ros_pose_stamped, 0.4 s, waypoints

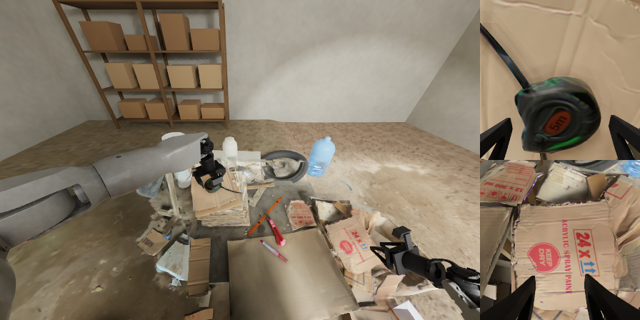R 431 -463 118, 74 20 -64, 26 -97 0, 45. L 677 198 220, 3 -3 -100, -52 85 -5, 88. Base. Camera 153 61 727, 81 1 -58, 1 -100 0
right_pose: {position: {x: 0.4306, y: -0.4633, z: 0.1177}, orientation: {x: -0.899, y: -0.119, z: -0.418, w: 0.055}}
right_gripper: {position: 0.0454}
left_pose: {position: {x: 0.6770, y: 0.1978, z: 0.2205}, orientation: {x: -0.271, y: 0.962, z: -0.020, w: 0.012}}
left_gripper: {position: 0.0884}
base: {forward: 0.0000, left: 0.0000, turn_left: 0.000}

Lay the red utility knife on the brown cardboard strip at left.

right_pose: {position: {x: 0.4307, y: -0.4638, z: 0.1179}, orientation: {x: -0.899, y: -0.117, z: -0.418, w: 0.052}}
right_gripper: {position: 0.0456}
left_pose: {position: {x: 0.6696, y: 0.1596, z: 0.2684}, orientation: {x: -0.273, y: 0.962, z: -0.023, w: 0.013}}
left_gripper: {position: 0.0900}
base: {forward: -0.0004, left: 0.0001, turn_left: 0.000}
